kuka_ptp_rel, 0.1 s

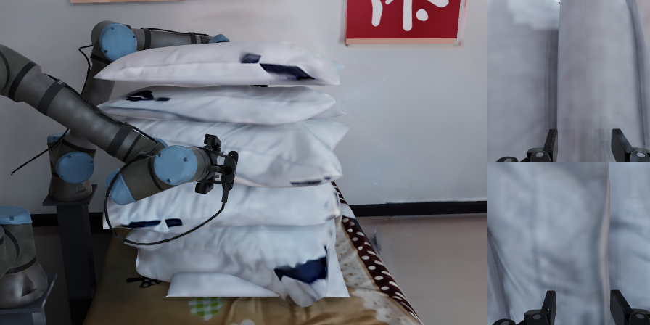R joints -99 -96 -117 -34 158 31, 518 -275 471, 31 88 -35, -20 -30 -93, 53. L joints -67 -114 -75 -129 31 59, 625 176 478, -1 -94 -33, -13 -32 94, 52. Camera 487 -1535 950, 7 93 -35, 100 -8 0

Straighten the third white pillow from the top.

R: PTP_REL {A1 0.45, A2 -0.36, A3 -0.09, A4 1.50, A5 -0.19, A6 1.15}
R: GRIP(52.5)
L: PTP_REL {A1 -0.32, A2 0.21, A3 -0.49, A4 0.64, A5 -0.22, A6 -0.40}
L: GRIP(52.9)
